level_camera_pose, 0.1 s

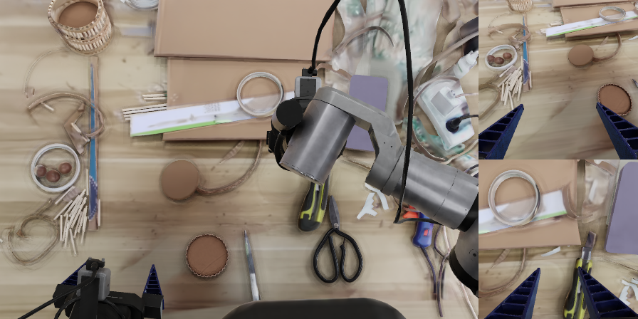R 110 1062 312, -1 96 29, 100 2 -3, 56. L -195 1032 96, 10 60 79, 99 -2 -10, 103. Camera 1136, 0 97 26, 100 0 0
R527765328499596529600502497056 L451758274510560579599498490103

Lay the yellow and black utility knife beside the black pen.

R530765323500596526600502491056
